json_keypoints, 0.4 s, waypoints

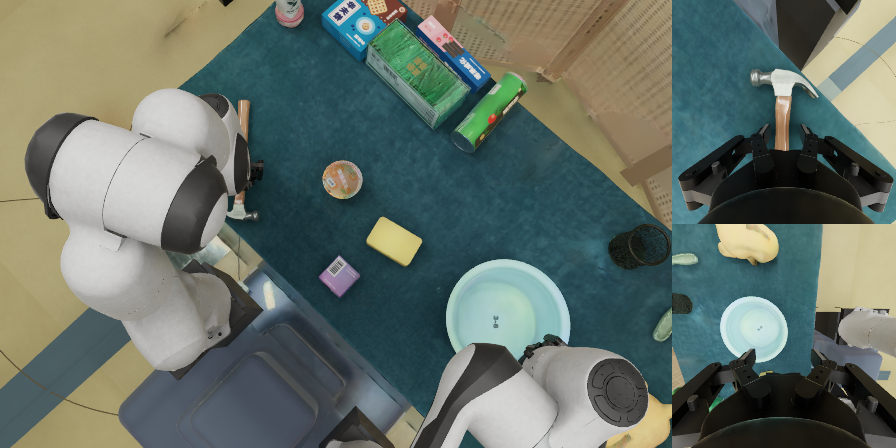R 331 -256 317, -2 1 -100, -100 0 2, 85. L 255 398 18, -10 -8 -99, -71 70 2, 48. Camera 174 -7 1238, 14 14 -98, 71 -71 0
{"right": {"points": [333.1, -256.8, 437.1, 383.3, -256.1, 316.1, 278.4, -255.9, 318.1]}, "left": {"points": [267.0, 407.2, 136.6, 230.6, 421.8, 18.1, 278.9, 374.1, 16.9]}}

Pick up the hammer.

{"left": {"points": [259.4, 396.0, 138.1, 225.4, 410.5, 19.0, 272.7, 361.4, 19.0]}}
